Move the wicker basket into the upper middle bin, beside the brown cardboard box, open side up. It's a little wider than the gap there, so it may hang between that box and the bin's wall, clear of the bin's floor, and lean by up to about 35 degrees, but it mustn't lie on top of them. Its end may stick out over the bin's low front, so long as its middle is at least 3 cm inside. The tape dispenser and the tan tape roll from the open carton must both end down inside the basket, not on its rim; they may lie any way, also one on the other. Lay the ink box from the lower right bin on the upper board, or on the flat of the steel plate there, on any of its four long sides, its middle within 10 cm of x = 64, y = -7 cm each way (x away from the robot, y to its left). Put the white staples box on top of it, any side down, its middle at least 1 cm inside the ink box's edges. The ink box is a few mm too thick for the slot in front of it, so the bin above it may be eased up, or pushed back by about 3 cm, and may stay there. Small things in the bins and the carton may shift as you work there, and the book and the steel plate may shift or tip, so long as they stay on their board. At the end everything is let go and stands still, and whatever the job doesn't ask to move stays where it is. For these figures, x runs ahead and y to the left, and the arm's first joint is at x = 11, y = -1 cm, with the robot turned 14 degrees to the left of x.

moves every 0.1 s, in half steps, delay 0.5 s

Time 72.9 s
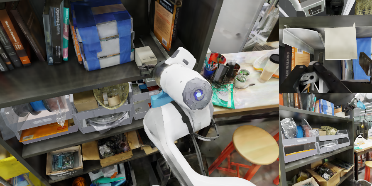C549 R513625395477549584403498474065e560648240

R501508474493494495472
R500508478495494495482
R500506480495494495491
R500506480495494495500
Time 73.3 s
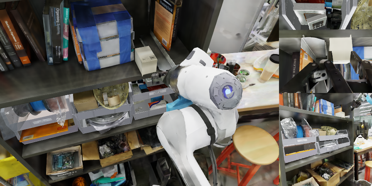C549 R522623379476561576404498471032e562655236

R501504482497496495500
R503502486
R503500492
hold
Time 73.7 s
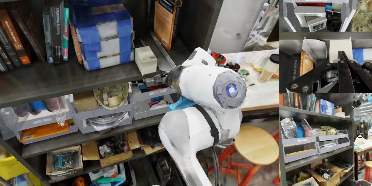C549 R522623378476562574405499470000e562655236

hold
hold
hold
R504510509498500502500e505502507
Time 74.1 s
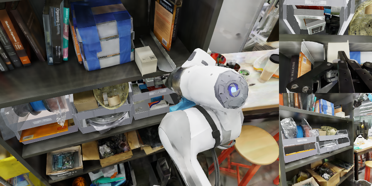C549 R522623376476564573405500468000e561655235

R523534531498504502500e514504515
R549572564495510503500e526510527
R571616599494516501500e541518542
R574658626494518501500e555526557
R558690639493516503500e562534570
R534714636493512503500e567542577
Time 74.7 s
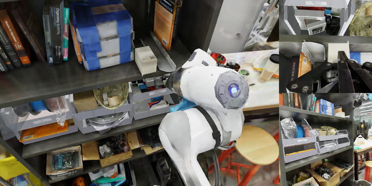C549 R523624375476564573405500468000e561655234

R508724623496508501500e563546579
R481720602498504502500e556548573
R459706580500500502500e547548566
R443678557502496502500e539546556
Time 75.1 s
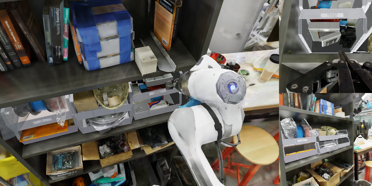C549 R537642387483570570403500476000e565657238

R438638539504494503500e530540544
R442586526507494505500e523532531
R452538518509496506500e515524519
R463506514511498506500
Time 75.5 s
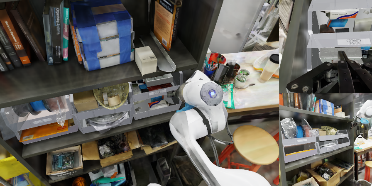C549 R543678404488575565402501481000e573662248

R469492513511500506500
R469490513511500506500
R470492511511500508500
R470492511509500508500
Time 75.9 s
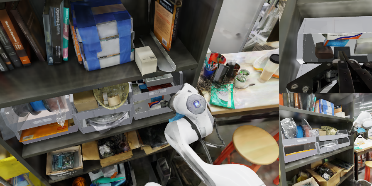C549 R538701409488578562402502478000e577666255

R472496509507498505500
R480498507505498505500
R489498504
R495498503
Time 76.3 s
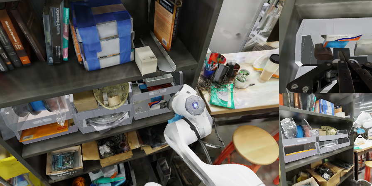C549 R538702409488577562402502479000e577666255

hold
hold
hold
hold
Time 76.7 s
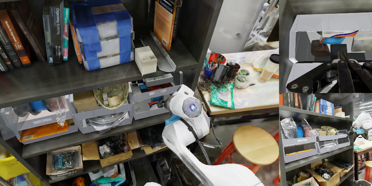C549 R534701410486575565402501478000e578667256

hold
R491514502494498497500
R479526506489496496500
R461546513479494492500
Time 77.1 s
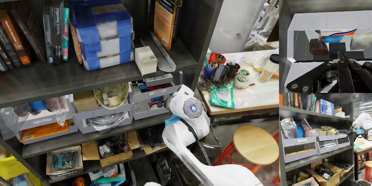C549 R534701410485574566402499478000e578669256

R450562517471492491500
R447568523466494488500
R449568525464494487500
R465562524466498488500
R483556523470500486500
R500550522474502487500
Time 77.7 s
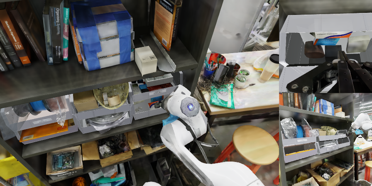C549 R529705411483576562403499475000e579668260

R508546522476504487500
R513540519481506490500
R512534514485506491500
R512528510489504494500
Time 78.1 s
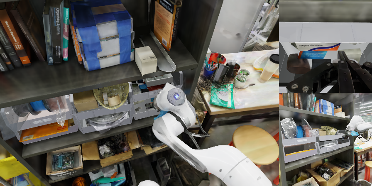C549 R519715414483585550405499470000e580664273

R515524509491504494500
R515516507493504495500
R515510507495504495500
R513506508497504495500
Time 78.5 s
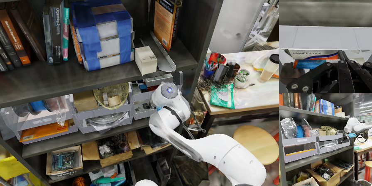C549 R518722418486589543405500470000e579661282

R511508508497504495500
R506512513498504498500
R498516520502502500500
R496518524
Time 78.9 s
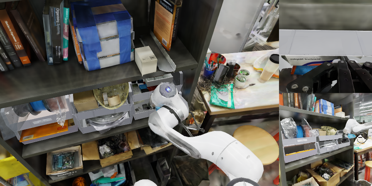C549 R517726419486590541405499470000e578660285

R492520523504502503500
R495520515
R498520510
R501520504
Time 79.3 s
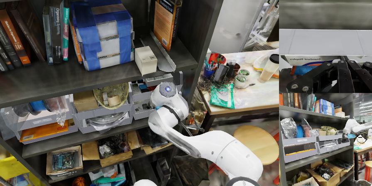C549 R517726420486590541405499470000e578660286

R504520503
R506512499496504499500
R507506497498506498500
R512488490503512496500
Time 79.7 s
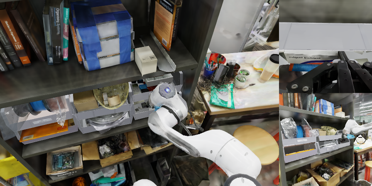C549 R516726422485589544405499470000e578661288

R517472483507516493500
R536460482512518488500
R554452482515520486500
R578454486517520483500
R593458493520522481500
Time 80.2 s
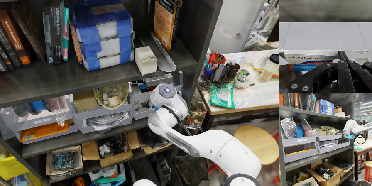C549 R516726423485588544404498471000e578661287

R598462496520522481500
R598464498520520481500
R584468497517518483500
R570472497513514486500
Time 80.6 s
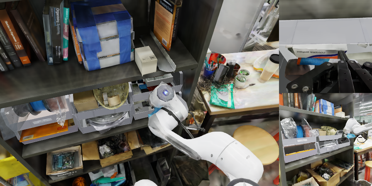C549 R519721422491586551402503478000e578659284

R544480494508510489500
R526486493503506492500
R514490492501506494500
R510492492501504494500
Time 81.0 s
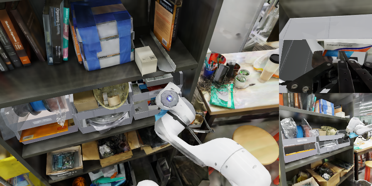C549 R533716423503580560401512489000e577657276

R510492492501504494500
R510492492501504494500
R510492492
R509494494
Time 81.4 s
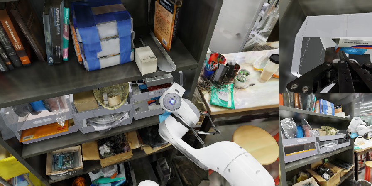C549 R539714424507577563401515493000e577656273

R507498495
hold
hold
hold
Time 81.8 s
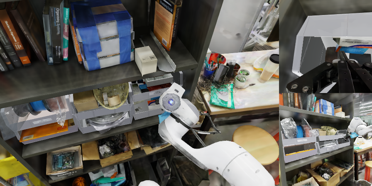C549 R539714424509577564402516494000e576655273

hold
hold
hold
hold
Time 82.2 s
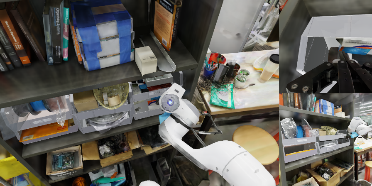C549 R540713423512576564402519495000e574652272

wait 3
R510508510492504499500
R525516519485510495500
R534528527479514492500
R534536535476514487500
R524540537476510487500
R517542538478506488500
R513538531483506491500
R514536525485504491500
R514534515489504494500
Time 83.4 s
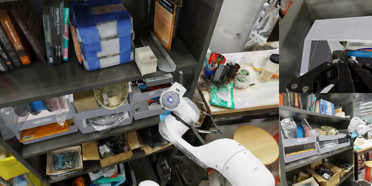C549 R543715424514579560402519498000e574652275

R514532511491504494500
R513524508493504495500
R513518508495504493500
R510508510497502493500
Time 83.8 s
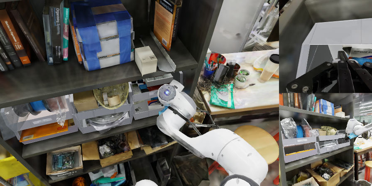C549 R544721428517583553402521499000e574651283

R510504510497502493500
R508500510497504493500
R504500509497504495500
R493502505496504497500
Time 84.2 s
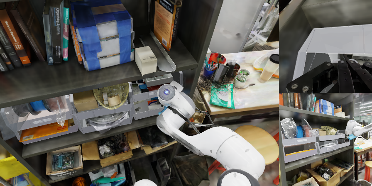C549 R544726429517585550402521499000e574651286

R480502500496506499500
R469502494494506499500
R459502488494504497500
R454500483495504495500
R455500481495504495500
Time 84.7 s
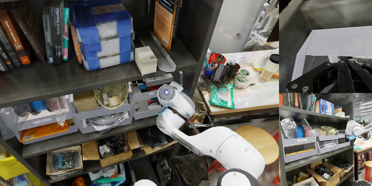C549 R544726429517585550402521499000e574651287

R457500480495504493500
R459500480495504493500
R459500480495504493500
R459500482495504493500
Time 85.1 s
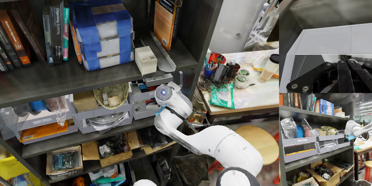C549 R539727428516585550402518500000e573651288

R459500482495504493500
R457500482493504493500
R459502482494504491500
R461502483495504493500
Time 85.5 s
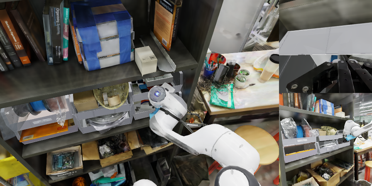C549 R531727426515585550402518499000e572650288

R474502485495504493500
R484502489495504493500
R496504491495504493500
R501504494495504493500
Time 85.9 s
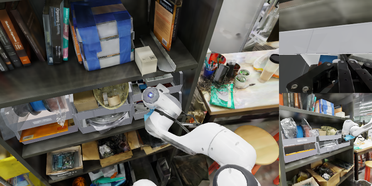C549 R525726424515585550402518499000e571648289

R503498492497504495500
R506492491
R511474486504498503514
R518458481509494508505
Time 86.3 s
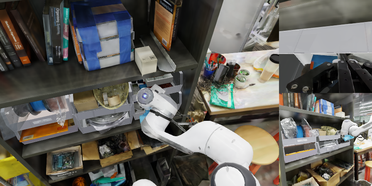C549 R520726423515585550402518499000e570647290

R518444469515478517533
R512438459518462526525
R505436452520448532540
R499432449524442537540
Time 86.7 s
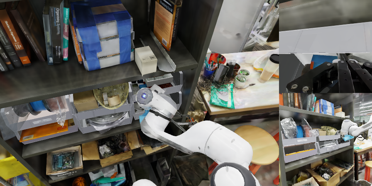C549 R520726423516585550402519500001e570646289

R492436456522446535540
R486442463521454530540
R480458476517468519540
R478472488512478512531
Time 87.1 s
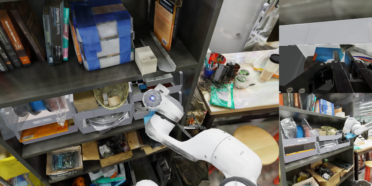C549 R522718420506582556401513492021e572649280

R481484492507486505523
R487492495504490503514
R492496497502492500505
R494496497502494500500
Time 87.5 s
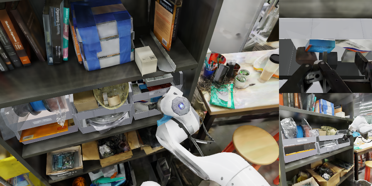C549 R524711414482577561404500471056e579664265

R496496499
hold
hold
hold
